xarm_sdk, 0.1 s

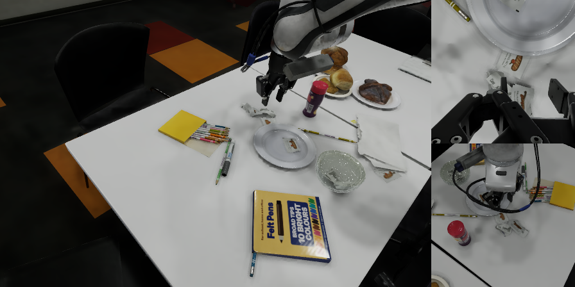R 696 -47 97, 3 -3 -100, 15 99 -2, 51. Camera 258 536 591, 54 -46 -70, -59 -80 8
arm.set_servo_cartesian([696.1, -47.2, 96.9, -178.8, 1.8, 171.1])
arm.set_gripper_position(498)

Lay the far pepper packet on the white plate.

arm.set_servo_cartesian([739.6, -48.4, 82.6, -179.5, 0.6, 176.9])
arm.set_gripper_position(507)
